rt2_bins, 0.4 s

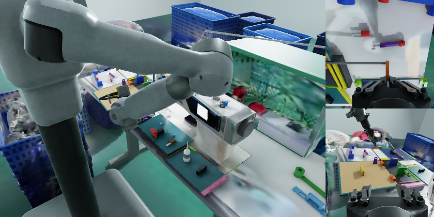R 319 62 126, 48 79 -39, 88 -43 21, 58. L 497 495 68, 54 -10 -84, 11 99 -5, 7. Camera -124 -763 711, 50 65 -58, 80 -61 0

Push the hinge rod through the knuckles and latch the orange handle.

0 128 132 126 128 123 129 90 125 125 128 136 104 134 255
